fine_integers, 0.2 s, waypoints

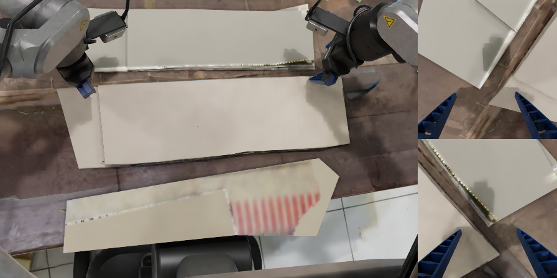R 443 -259 44, 4 7 -100, 85 -52 0, 88. L 410 277 44, 5 -7 -100, -83 -56 0, 93. Camera 159 202 845, 14 -23 -96, -4 -97 23
44347,-25915,4380,-27068,-15136,-1104,8848,41028,27749,4395,27356,-14549,1209,9291

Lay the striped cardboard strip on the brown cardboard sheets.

43068,-26158,4378,-26851,-15505,-1088,8744,39511,27965,4385,27348,-14616,1164,9308
